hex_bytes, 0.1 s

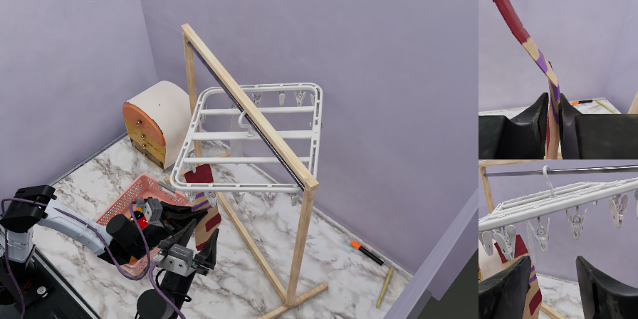R -73 900 569, 36 -42 83, 92 0 -40, 49. L -94 1043 717, 79 -40 47, 46 -14 -88, 12. Camera 1371, 0 76 65, 100 0 0

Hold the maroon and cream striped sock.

8008008008008008007167B78628297EC8057A8FFF
